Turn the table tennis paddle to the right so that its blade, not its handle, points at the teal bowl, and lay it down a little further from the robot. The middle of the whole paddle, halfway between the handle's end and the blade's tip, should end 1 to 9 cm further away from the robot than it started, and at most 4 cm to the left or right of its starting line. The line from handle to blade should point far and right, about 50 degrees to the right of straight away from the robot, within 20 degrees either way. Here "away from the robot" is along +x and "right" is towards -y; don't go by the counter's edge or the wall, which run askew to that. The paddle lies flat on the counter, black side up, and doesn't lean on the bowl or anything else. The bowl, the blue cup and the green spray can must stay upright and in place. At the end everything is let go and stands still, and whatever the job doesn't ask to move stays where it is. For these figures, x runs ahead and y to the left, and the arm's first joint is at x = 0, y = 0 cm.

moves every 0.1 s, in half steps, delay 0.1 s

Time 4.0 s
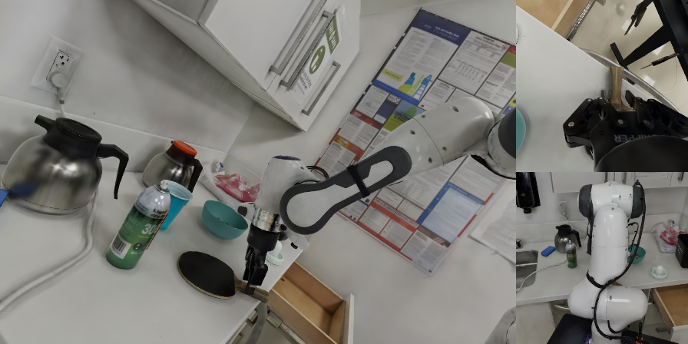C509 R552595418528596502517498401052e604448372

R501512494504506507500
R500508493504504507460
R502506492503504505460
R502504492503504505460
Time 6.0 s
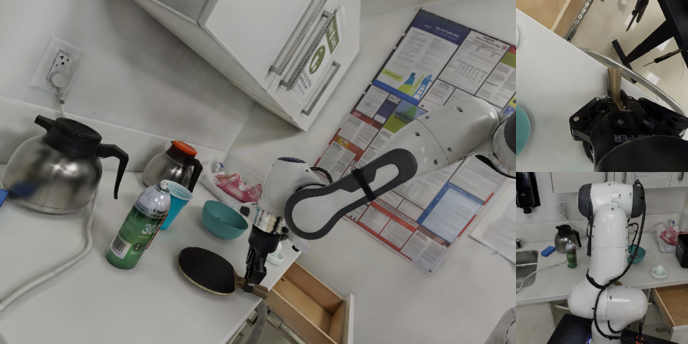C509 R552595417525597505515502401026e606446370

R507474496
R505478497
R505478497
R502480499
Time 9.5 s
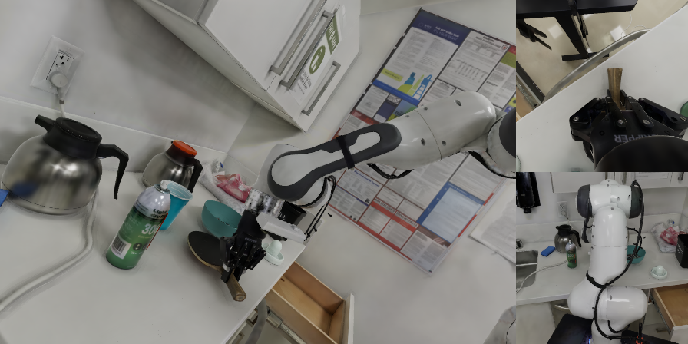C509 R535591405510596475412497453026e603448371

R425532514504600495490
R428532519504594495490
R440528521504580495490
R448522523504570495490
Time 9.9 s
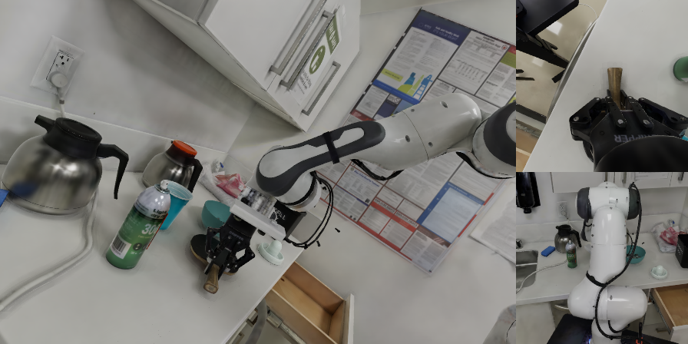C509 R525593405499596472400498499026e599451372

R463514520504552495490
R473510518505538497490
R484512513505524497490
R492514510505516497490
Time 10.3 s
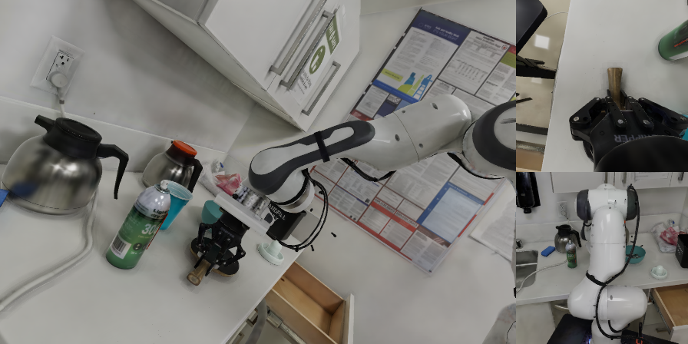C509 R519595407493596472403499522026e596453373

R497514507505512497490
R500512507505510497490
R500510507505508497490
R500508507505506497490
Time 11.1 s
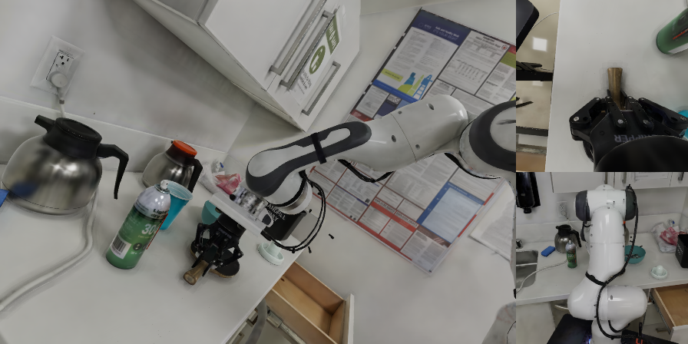C509 R518596408493596474404500528026e595454373

hold
hold
hold
R502500499500498500527
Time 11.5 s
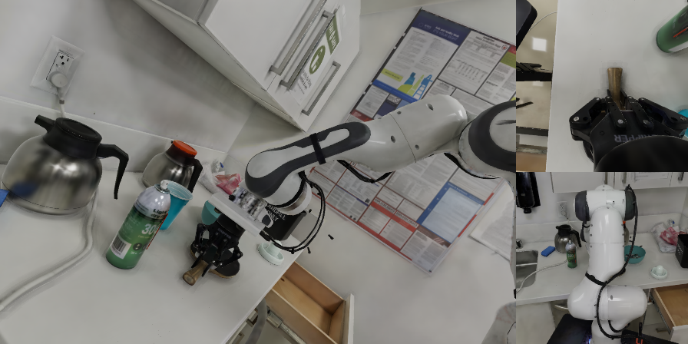C509 R518597408493597475404500529026e594455373

R502498499500498500527
R502500499500498500527
R502500499500498500518
R502500499500498500510
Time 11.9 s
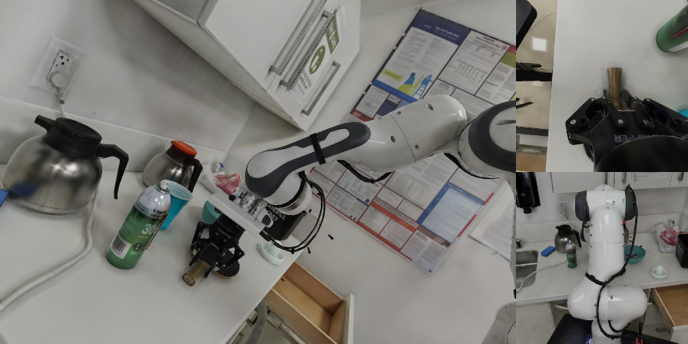C509 R518597408493597475404500529046e594455373

hold
hold
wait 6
R502484503
R504470507
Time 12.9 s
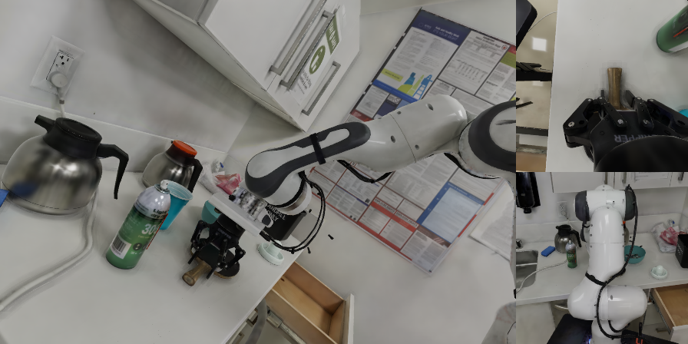C509 R518597408493597475404500528052e595454373

R507430517
R512392525
R518358534499500498535
R522340536499502498535
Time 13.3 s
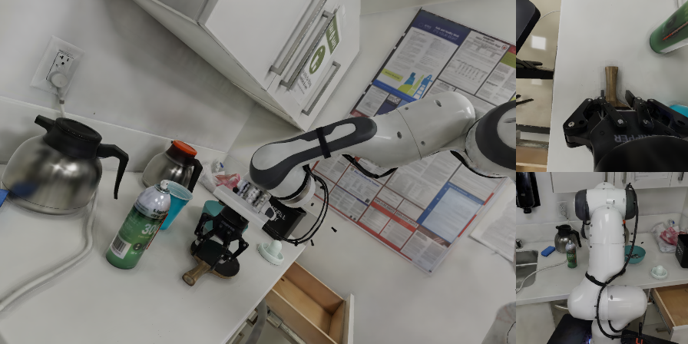C509 R518590411492597476404499527054e597452371

R524356529499504498532
R524382522498506497524
R521428510497506495515
R517464503497504495507
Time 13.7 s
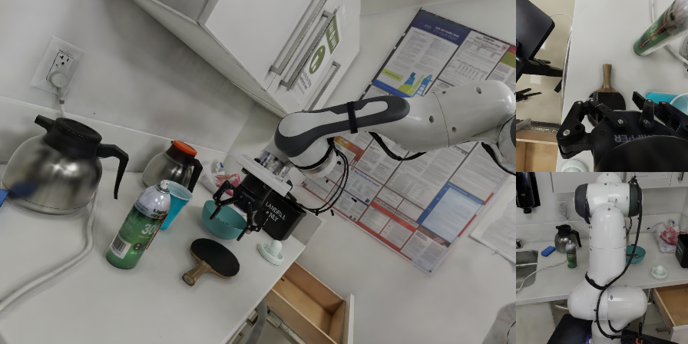C509 R519569416491597476404497526084e605445368

R513488498498504494500
R512496497498504494500
R511496498498504494500
R511496498498506494500
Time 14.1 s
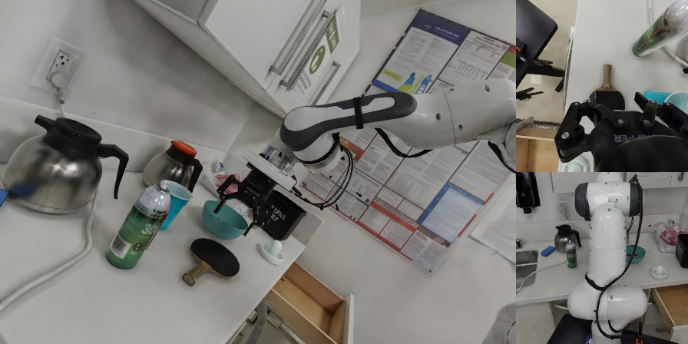C509 R520567416491597475404498526088e607444367

R507496500499504496500
R506494501
R503494501
R501494502
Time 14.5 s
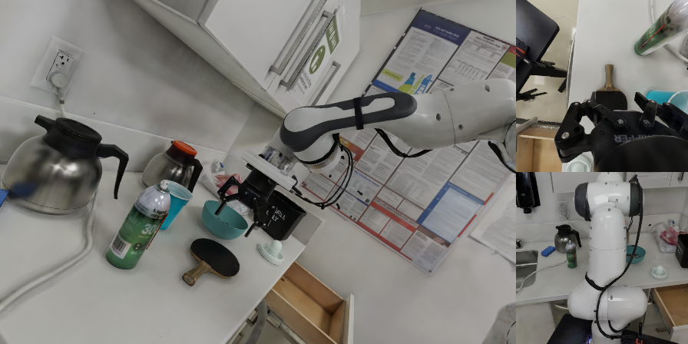C509 R521567416493597475404500528088e607444367

R500494500
hold
hold
hold
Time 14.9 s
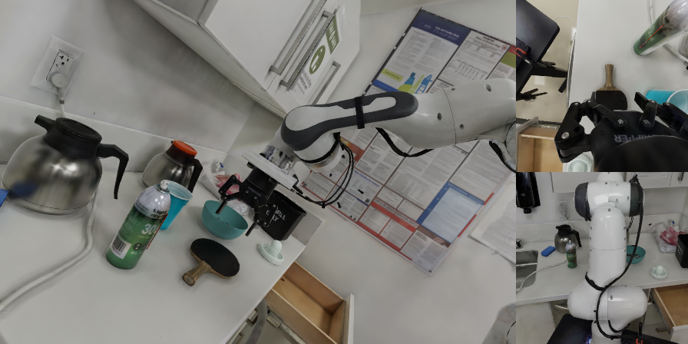C509 R521566416493597475404500528088e607444367

hold
hold
hold
hold
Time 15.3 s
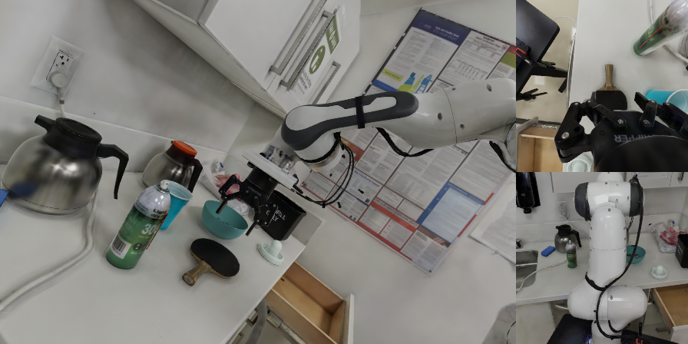C509 R521566416493597475404500528088e607444367

hold
hold
hold
hold
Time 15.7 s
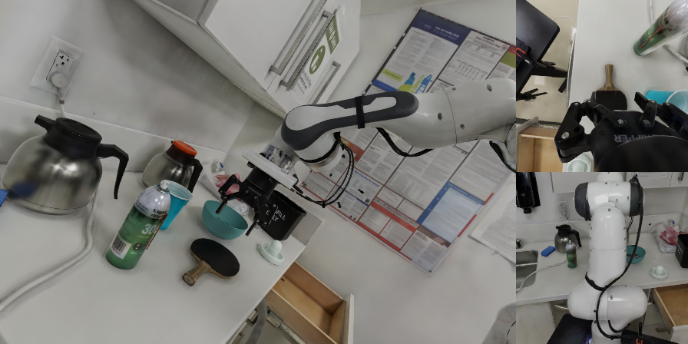C509 R521566416493597475404500528088e607444367

hold
hold
hold
hold
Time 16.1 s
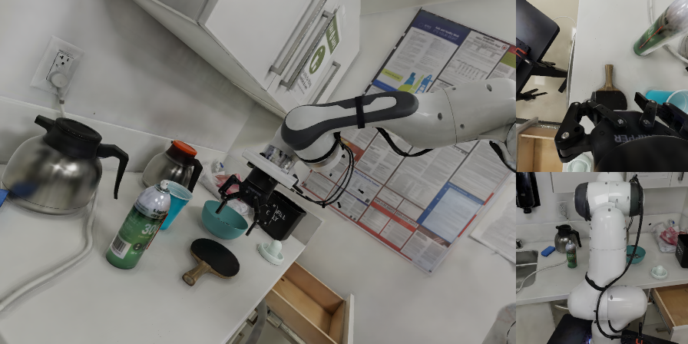C509 R521566416493597475404500528088e607444367

done
